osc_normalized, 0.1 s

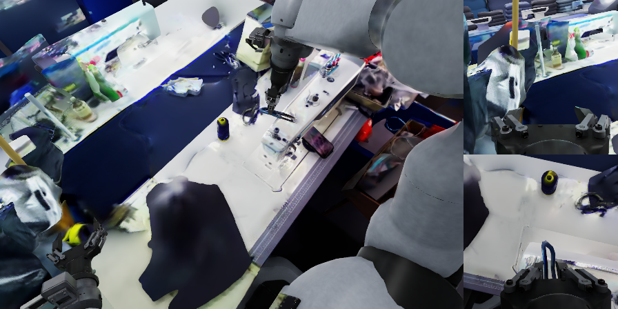R 409 -419 292, 0 1 -100, 23 -97 -1, 21. L 605 191 211, 88 -26 -40, -33 -94 -11, 86. Camera 204 14 852, 31 -36 -88, -76 -65 0

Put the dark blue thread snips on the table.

[0.068, 0.068, -0.019, 0.003, 0.009, 0.051, 1.00, -0.050, -0.003, -0.006, 0.046, 0.007, -0.038, -0.89]
